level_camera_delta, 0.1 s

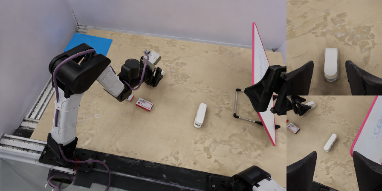R 282 352 251, -14 43 89, 99 0 15, 61. L 65 660 558, 70 22 68, 69 1 -72, 56. Camera 711, 0 84 54, 100 0 0

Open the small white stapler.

R500500500500500500501 L500516499498500501499
